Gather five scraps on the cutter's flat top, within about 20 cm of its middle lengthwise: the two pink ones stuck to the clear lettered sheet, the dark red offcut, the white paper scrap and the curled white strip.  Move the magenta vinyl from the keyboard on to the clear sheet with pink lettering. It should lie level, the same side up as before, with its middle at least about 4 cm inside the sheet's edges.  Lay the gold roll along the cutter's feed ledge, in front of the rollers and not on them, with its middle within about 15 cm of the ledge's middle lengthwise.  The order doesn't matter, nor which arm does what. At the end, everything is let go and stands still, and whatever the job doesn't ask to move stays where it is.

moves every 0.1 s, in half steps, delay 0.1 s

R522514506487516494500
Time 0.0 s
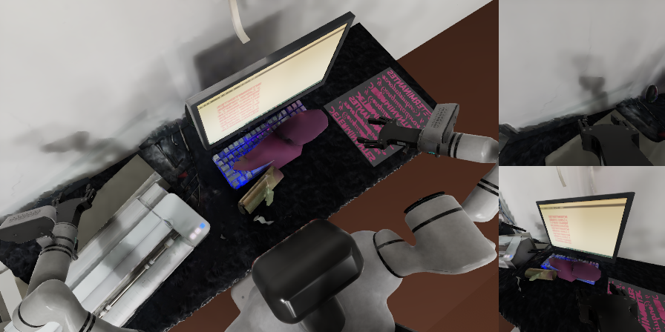C572 R578691336431558543555503583064e612670262 L385691294474560576595503530065e441671204

R545528514474530489500
R561534519469538486491
R563536520466542483491
R563536520465542481489
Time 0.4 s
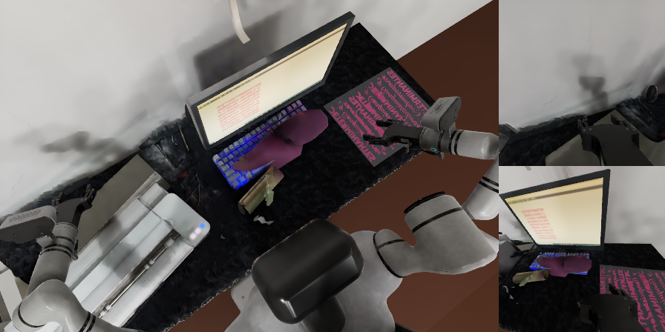C572 R586697338445571545573514567059e614669263 L385691294474560576595503530064e441671204

R562534522467542482493
R560532521467542482491
R560532521464542482494
R560530521466540483492
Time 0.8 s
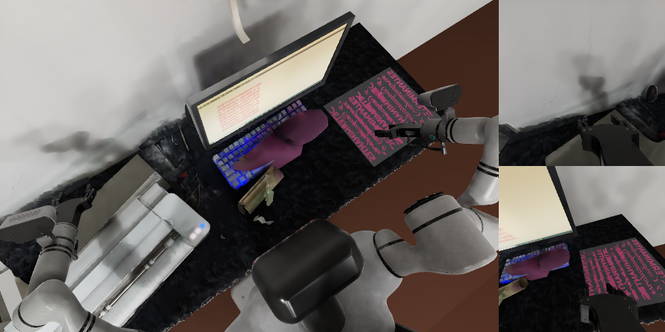C572 R599705342468587537592518535048e617665270 L385691294474560576595503530064e441671204

R560530521467540482494e515462563
R560532521464542482491e512458568
R562532524466542483493
R564544526467542482490
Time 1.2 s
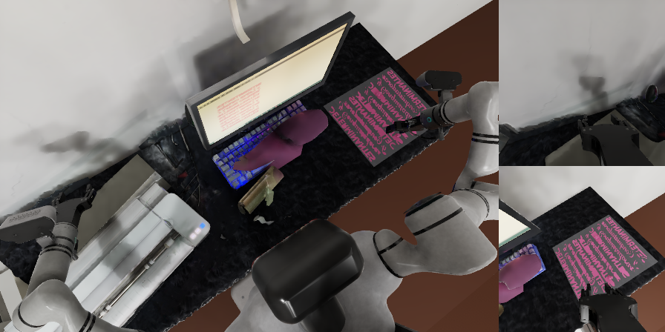C572 R611713345488597519599513501038e619658284 L385691294474560576595503530064e441671204

R561558523466540483493
R541564518479526489500
R519562514491512495500
R505540503497504498500
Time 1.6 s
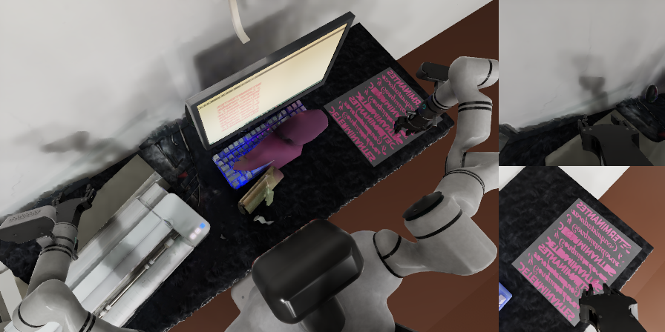C572 R621725348499600501597501476031e615653296 L385691294474560576595503530064e441671204

R499514502
R498500503
hold
hold
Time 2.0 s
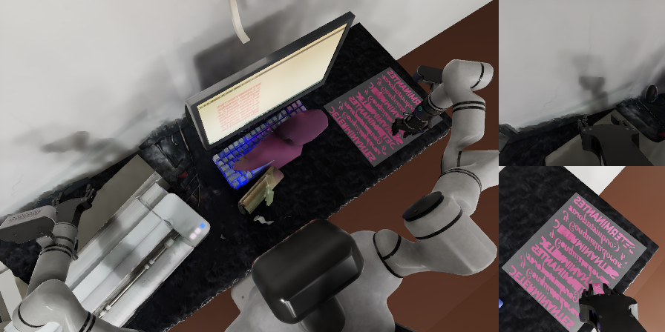C572 R621728349500600500597500475031e614654297 L385691294474560576595503530064e441671204

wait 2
R502504501
R503506502
R502508504
R500508504
R499508502
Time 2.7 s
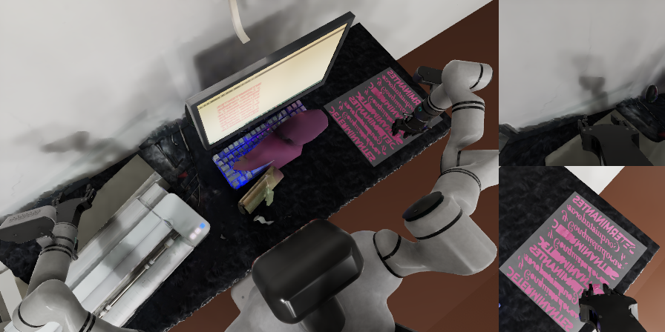C572 R622729349500600500597500475031e613654298 L385691294474560576595503530064e441671204

R499508502
R502510501
R501508503
R499508502
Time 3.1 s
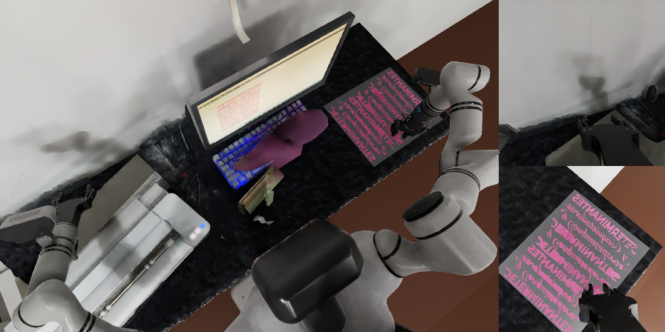C572 R622731349500600500597500475031e613654298 L385691294474560576595503530064e441671204

R499508502
R500510500
R500508500
R500500500
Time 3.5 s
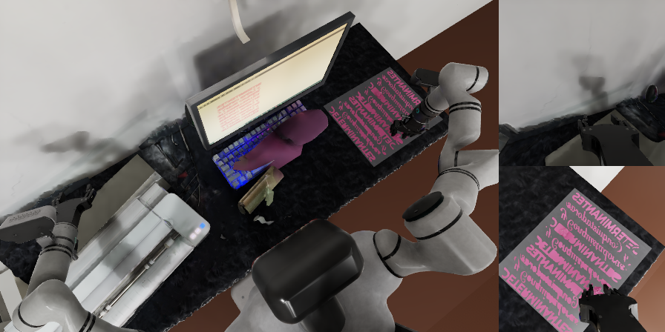C572 R622732349500600500597500475030e613654298 L385691294474560576595503530064e441671204

hold
hold
hold
R501504498500500500486
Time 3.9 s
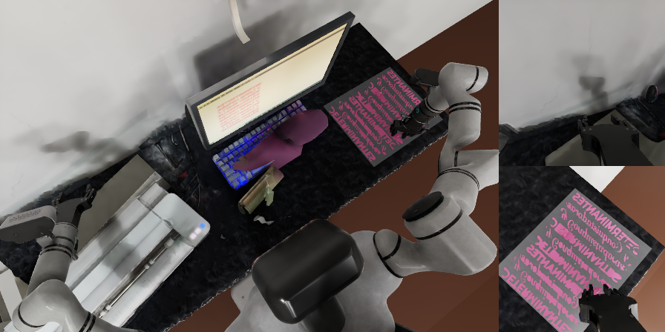C572 R622732349500600500597500475030e613654298 L385691294474560576595503530064e441671204

R501506498500500500486
R500506500500500500474
R500504500500500500481
R498504499500500500485
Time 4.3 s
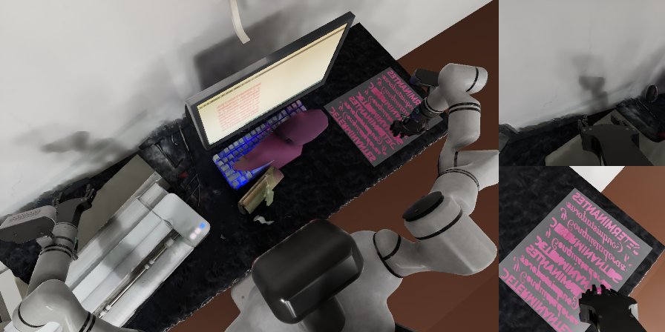C572 R622733349500600500597500475016e613655298 L385691294474560576595503530064e441671204

R500502500500500500485
R500502500500500500485
hold
R500500500508500498490
R500498500517500496490
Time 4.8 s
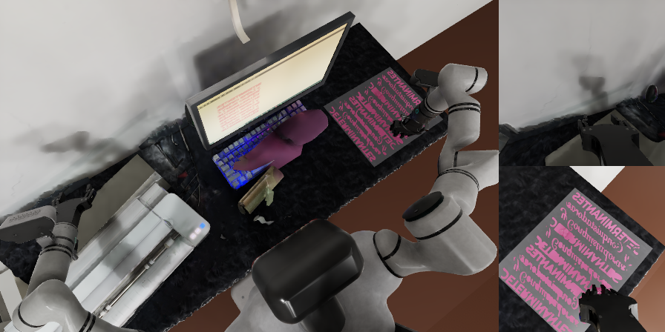C572 R622733349501600502597500475016e613655296 L385691294474560576595503530064e441671204

R502500497519500495490
R502500497522502495490
R502494497522502495490
R503490495519500495490
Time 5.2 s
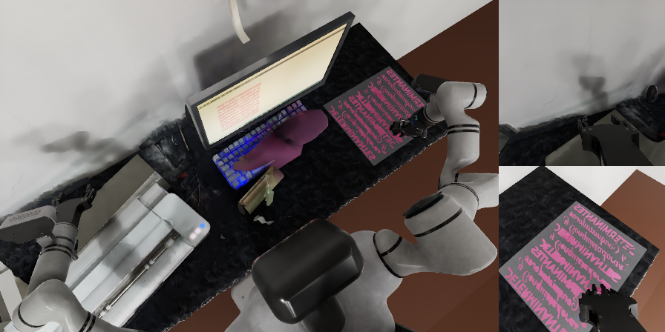C572 R622732350504599516597500475016e615661286 L385691294474560576595503530064e441671204

R501474498514500497490
R501458498508500498490
R464436497503490499490
R431422493499482497490
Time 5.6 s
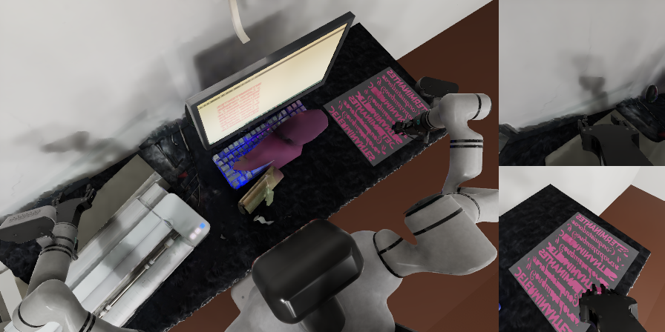C572 R620725349505597524597500476016e616663280 L385691294474560576595503530064e441671204

R394434493498470499490
R377452490498464499490
R368460485497462501490
R366462485497462501490
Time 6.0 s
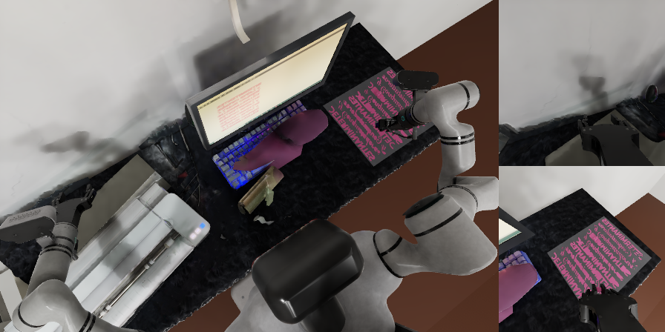C572 R599713346502597523600499496016e613662287 L385691294474560576595503530064e441671204

R367462484497462501490
R363462481497462501490e468472567
R365462478499462502490e466464571
R372458479500462500490
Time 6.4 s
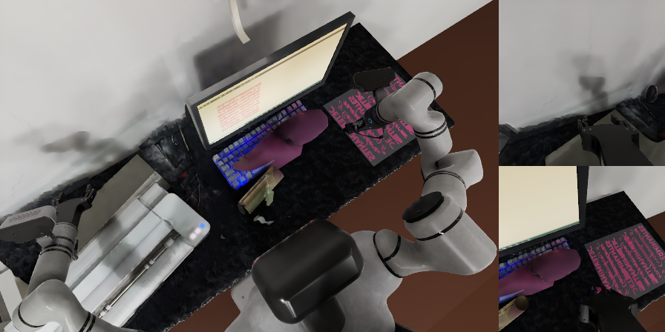C572 R572707342495598520598500522016e605660299 L385691294474560576595503530064e441671204

R371460477500462500490
R364460473502462501490
R366462466501462503490e422458558
R366462462502462504490e424450551
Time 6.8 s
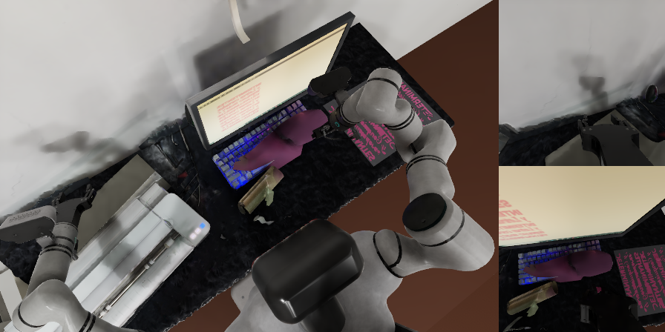C572 R546699336490598517589501546016e590655312 L385691294474560576595503530064e441671204

R373460462505464503490
R371462458504464505490
R373464447502464504490
R375466439504464505490e411448515
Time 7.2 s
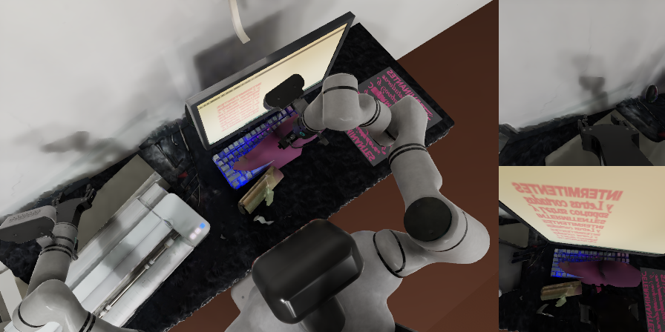C572 R521692327484597516574501567016e572647319 L385691294474560576595503530064e441671204

R376466430505464508490e417444510
R380464431506468509490
R380470428504472509490
R378474427503476511490e418460480
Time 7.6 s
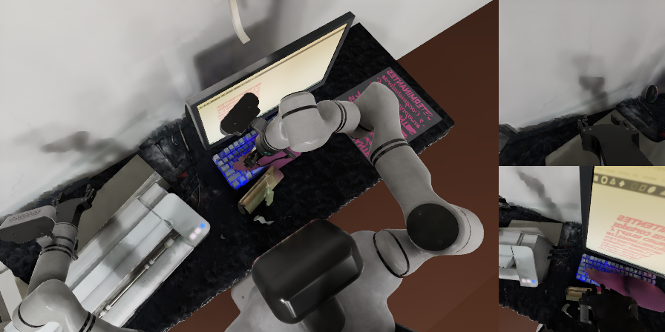C572 R496686314476596514557502582016e554638319 L385691294474560576595503530064e441671204

R379480430502482513490e424462474
R379480430500484514490
R376484430499490516490
R374486429499492516490
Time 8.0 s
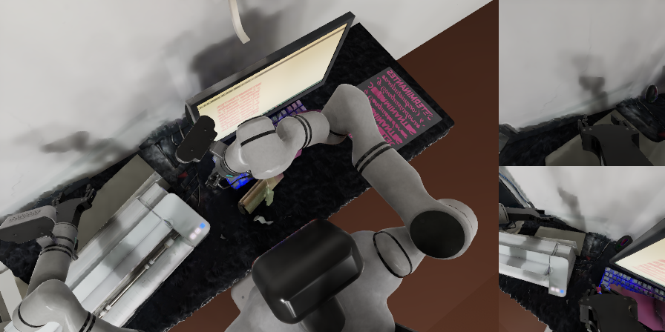C572 R472683300466593511547506588016e539632313 L385691294474560576595503530064e441671204

R375490432497496517490
R375492432496498518490
R375496437494502517490
R373496436493504519490
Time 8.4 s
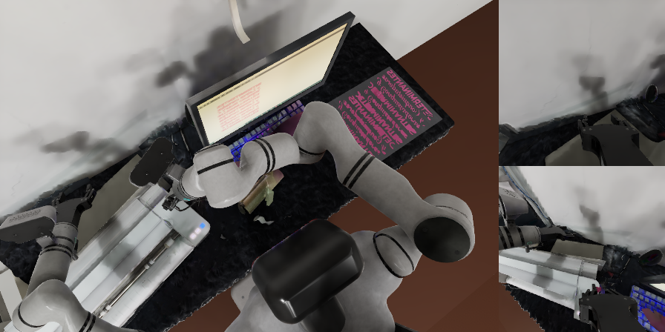C572 R447681287455589508545514588016e526630302 L385691294474560576595503530064e441671204

R376498438493506519490
R381500438493508519490
R412516453493508515490
R442530464495504511490
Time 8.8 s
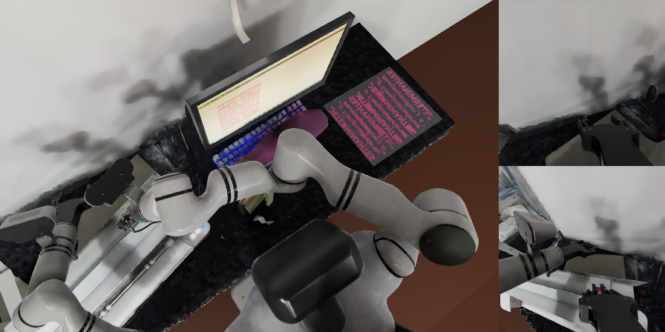C572 R423681276444583507547525584016e516628289 L385691294474560576595503530064e441671204

R472544485
R486548492
R497532498500502500514e499504497
R500512500500502500509e501494503
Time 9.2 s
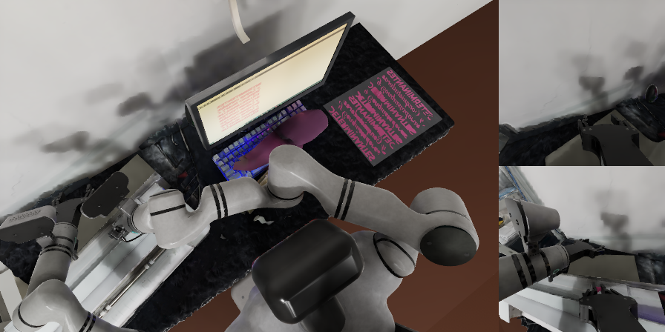C572 R417689273442581506548528583016e514631283 L385691294474560576595503530064e441671204

R497494501500500500507
R497494501
R497496501
R499496502
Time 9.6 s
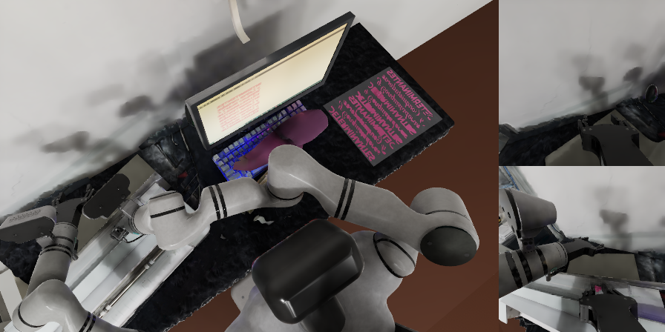C572 R417690273442581506548528583024e514630284 L385691294474560576595503530064e441671204

R499496502
hold
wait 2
R511476505501498498500
R523452509
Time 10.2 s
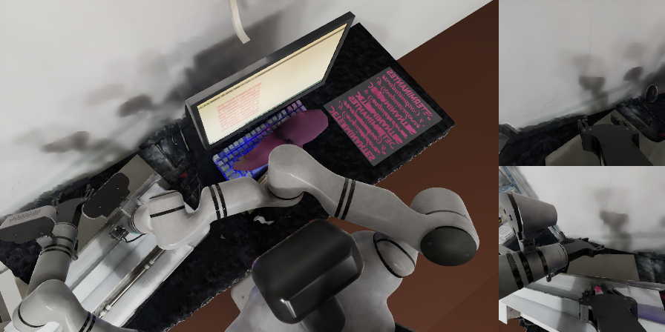C572 R417689273442581506548528583024e515630285 L385691294474560576595503530064e441671204

R559458530505494491500
R599482549508492484500
R622496566508492479500
R625496568508494479500
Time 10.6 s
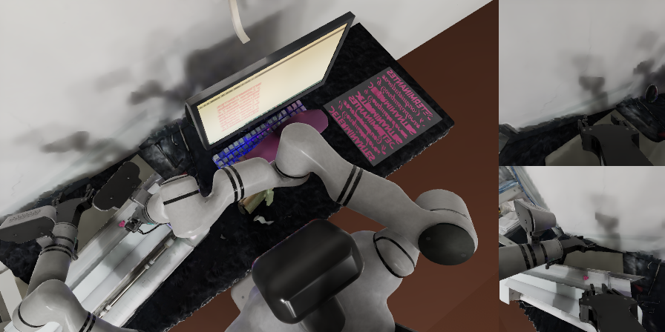C572 R432683278448585506545521587024e519628294 L385691294474560576595503530064e441671204

R627498569507496481500
R627502569506498483500
R627506572506502483500
R626506571505504484500
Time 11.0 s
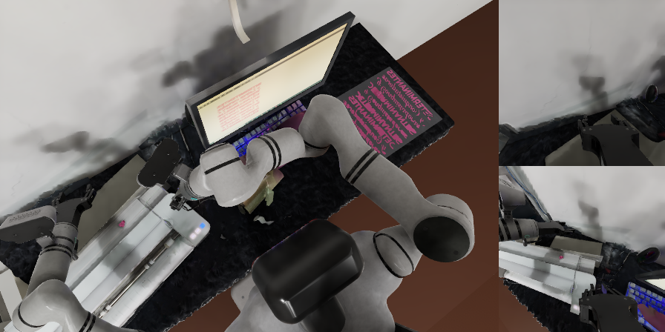C572 R457682291460591509543510589024e531629308 L385691294474560576595503530064e441671204

R625508572502508485500
R626512573501512484500
R624516574500518486500
R621518575498520487500
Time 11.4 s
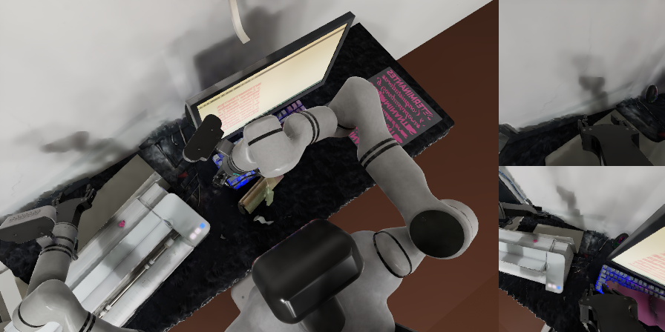C572 R482684305470595513549504587024e546630318 L385691294474560576595503530064e441671204

R621524577497526489500
R621528577496530491500
R620530579495532492500
R619532578495534492500
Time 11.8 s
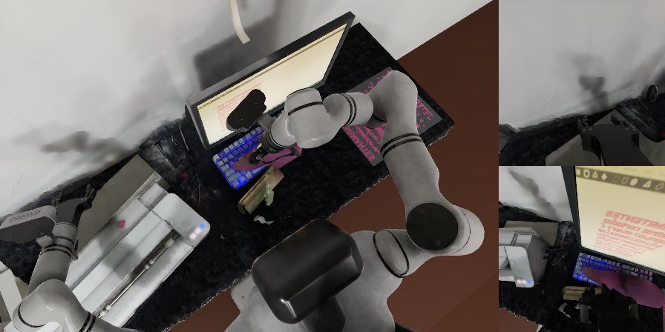C572 R506688320479597515564502577024e566633323 L385691294474560576595503530064e441671204

R620532576496536495500
R618532575499536497500e615502484
R621534577500538496500e611500477
R621534577500536496500
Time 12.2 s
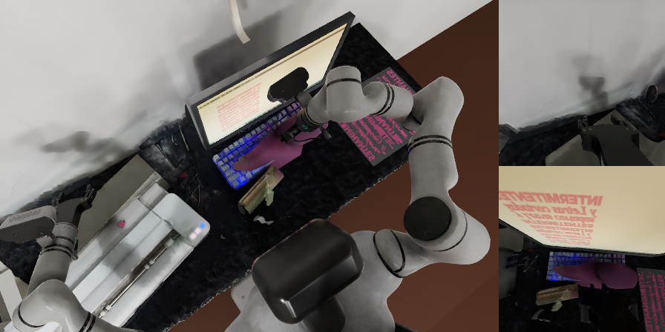C572 R529694335486597517580501560024e587636321 L385691294474560576595503530064e441671204

R620534576501538498500
R621534575503538499500
R621534575503538499500
R621534575503538499500
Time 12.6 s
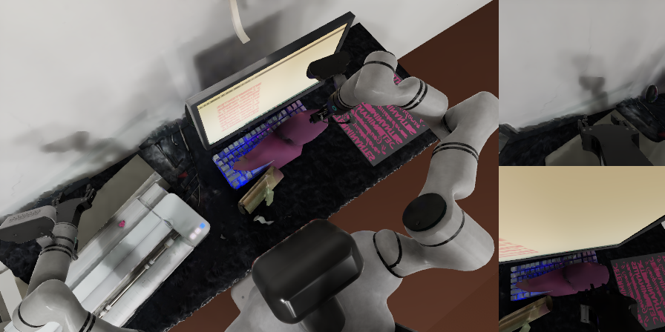C572 R552701351491597521593500538024e604637314 L385691294474560576595503530064e441671204

R619534574504540498505e537518467
R620534572504540498505e526520474
R615536569503538499505
R615536569504538500500
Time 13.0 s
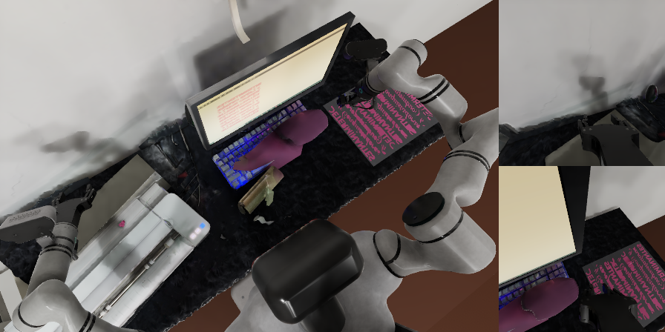C572 R576707366499597526599498512028e612639309 L385691294474560576595503530064e441671204

R614534570506538501500
R614536570506538501500
R609546567506536501500
R599554568506532501500
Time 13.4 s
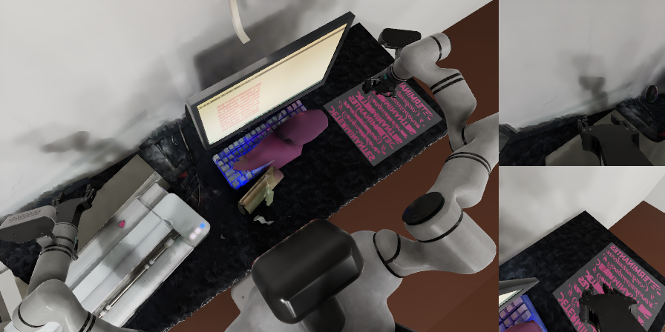C572 R600714381506596529599499485030e612640308 L385691294474560576595503530064e441671204

R560566544503520502500
R524574522502510501500
R501550506
R498518499
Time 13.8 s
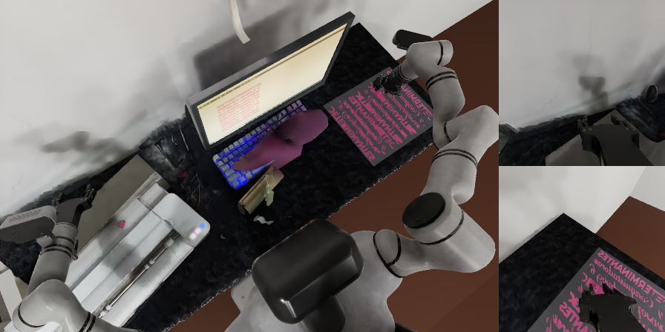C572 R611727389509595530596500472030e606643311 L385691294474560576595503530064e441671204

R496500502
hold
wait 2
R499504502
R500506504503500499500
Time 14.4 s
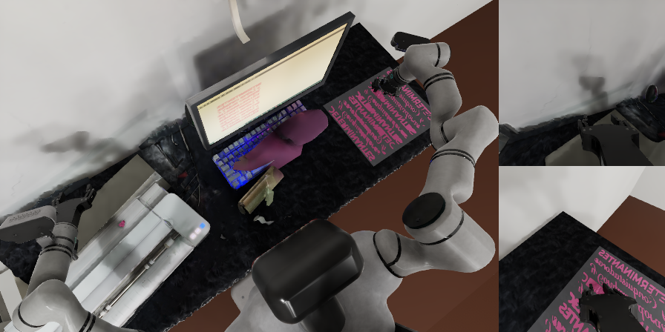C572 R611728389509595530596500472030e605643312 L385691294474560576595503530064e441671204

R500508507
R502508504
R502508501
R497508501
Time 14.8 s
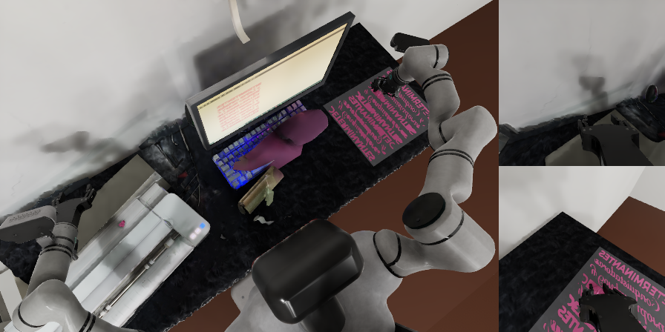C572 R611729390509595531596500472030e604644312 L385691294474560576595503530064e441671204

R498510499
R500508500
R500508500
R499508502
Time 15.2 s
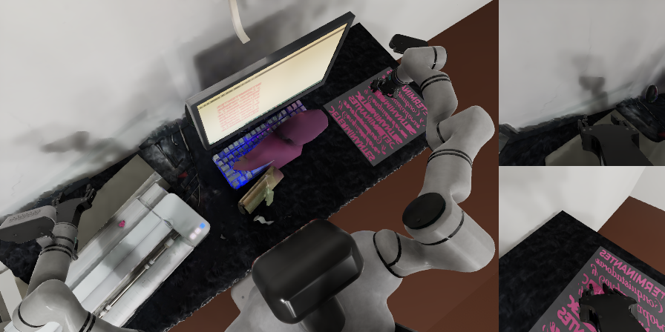C572 R611731390509595531596500472030e603644312 L385691294474560576595503530064e441671204

R500510500
R498508499
R500500500
hold
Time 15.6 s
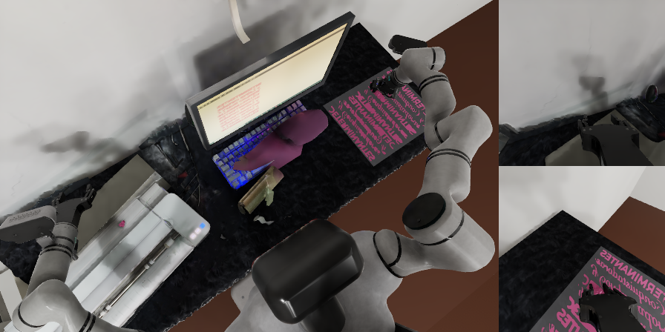C572 R611731390509594532596500472030e603645312 L385691294474560576595503530064e441671204

hold
hold
R500502500500500500486
R500504500500500500486
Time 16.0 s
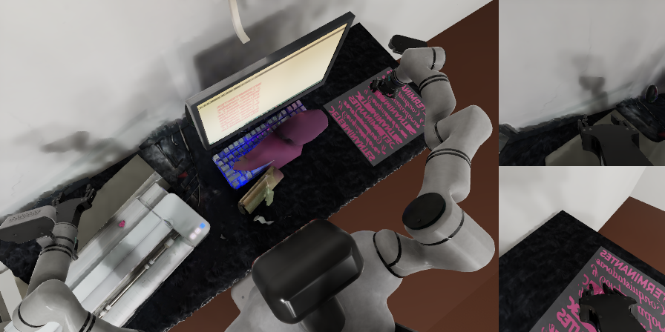C572 R611731390509594532596500472028e603645312 L385691294474560576595503530064e441671204

R498506499500500500474
R497506501500500500479
R498504499500500500480
R498504499500500500480
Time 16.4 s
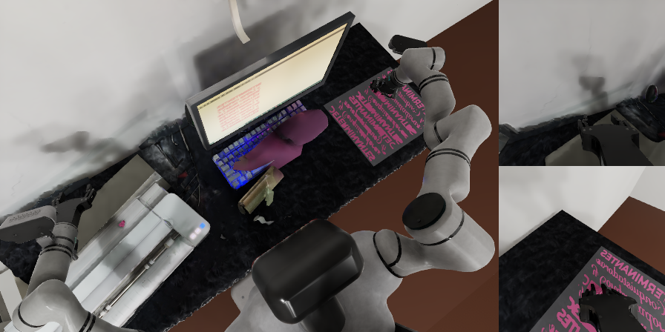C572 R611732391509594532596500472021e602645313 L385691294474560576595503530064e441671204

R498504499
R499504497
R499504497
R499504497
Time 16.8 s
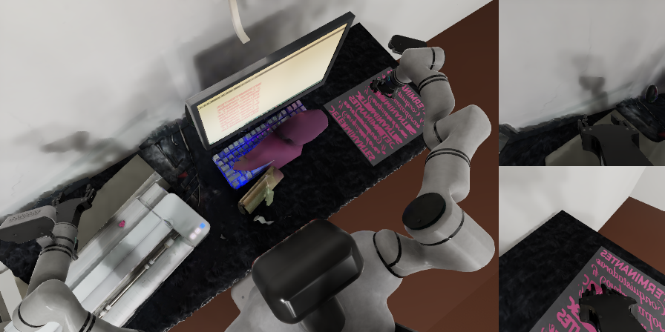C572 R611732391509594532596500472021e603645312 L385691294474560576595503530064e441671204

R499504497
R499504497
R500502500508500498490
R500500500518500494490
R508500495521498492490
R511500493520500491490
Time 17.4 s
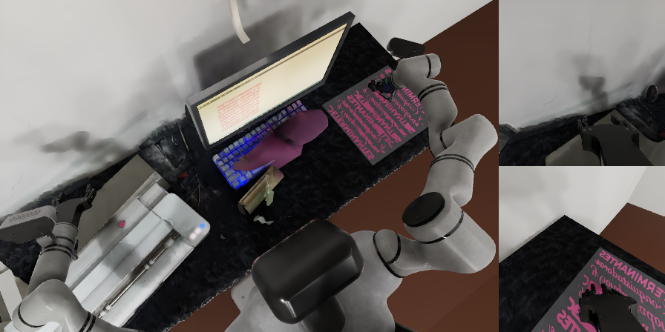C572 R610731391511591540596501472021e607648307 L385691294474560576595503530064e441671204

R509494496519500493490
R506488499520498494490
R505472496515498495490
R504460493508498495490
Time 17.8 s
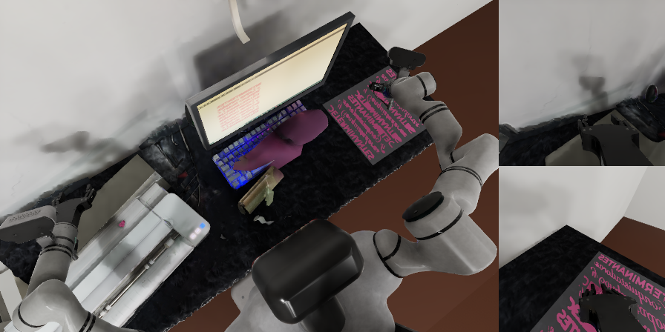C572 R610729391514584552596501472021e614652299 L385691294474560576595503530064e441671204

R475434480499490497490
R446422462492482497490
R415434443488472497490
R404452431484468495490
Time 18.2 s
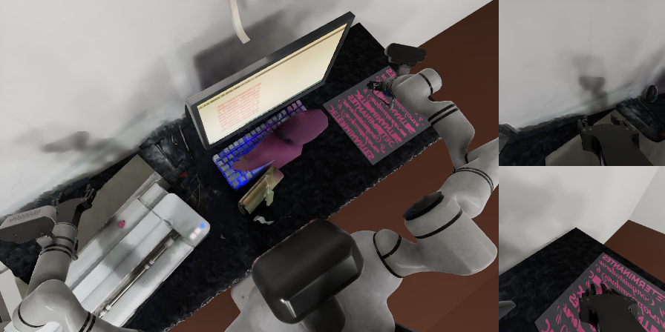C572 R602717385510585551598499482021e618648297 L385691294474560576595503530064e441671204

R398464425483466494490e493492515
R394464428484464495490e484498523
R387466428485464498490
R388466426485464498490
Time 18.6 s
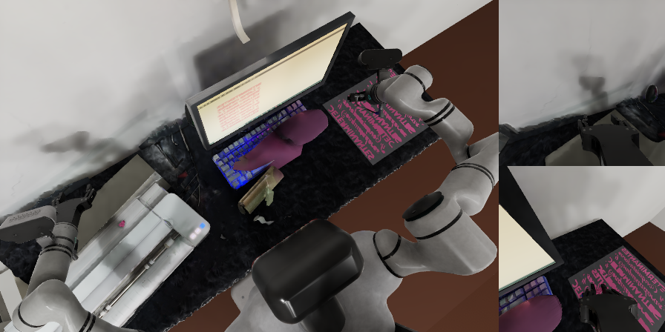C572 R580710369501591542600495507021e617645301 L385691294474560576595503530064e441671204

R389462429487464499490
R389462429487464499490
R389464429489464498490
R387464428491464499490e426500548
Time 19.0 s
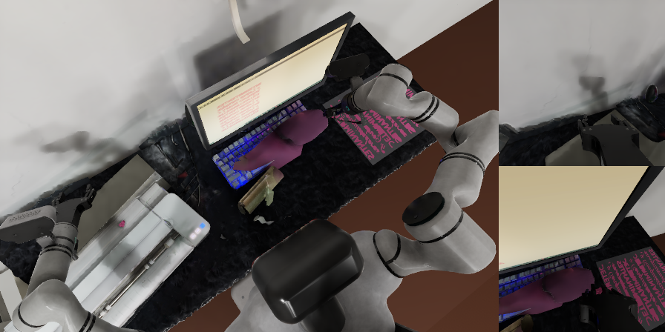C572 R558703354493595531595496532021e608642309 L385691294474560576595503530064e441671204

R385466427491464499490e415500546
R384466426491464499490
R384464426494462501490
R384464426494464501490
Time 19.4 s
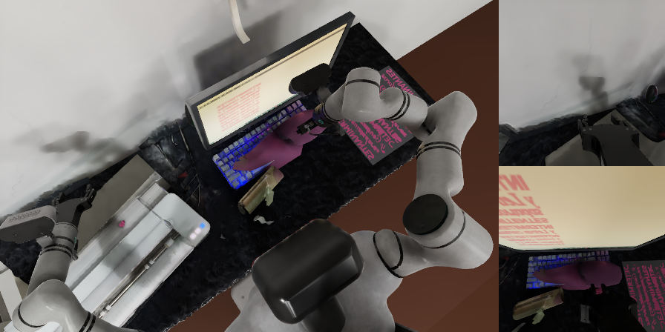C572 R536697339488597522584498554021e592641319 L385691294474560576595503530064e441671204

R385468424496464502490
R382468425498466503490e400462518
R383468423501466506490e402458510
R381464426505466508490
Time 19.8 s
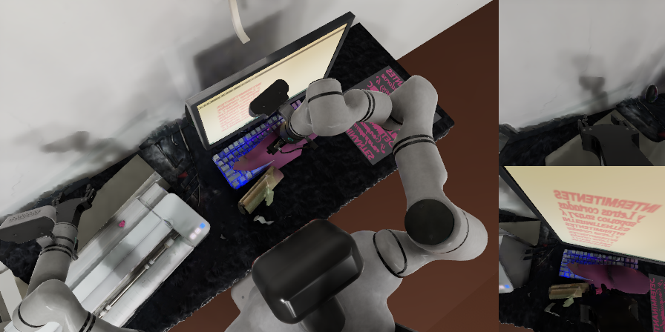C572 R513691323482597516569501573021e571636323 L385691294474560576595503530064e441671204

R382470425505468508490
R381472426504470509490
R377476429504472512490
R376478430504476512490
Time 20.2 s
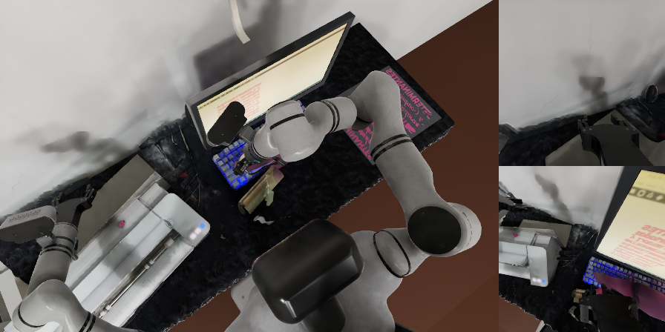C572 R489685309473595513551502586021e551631320 L385691294474560576595503530064e441671204

R375484432504480512490
R374486434503480514490
R373488436502482515490
R372490440502486515490
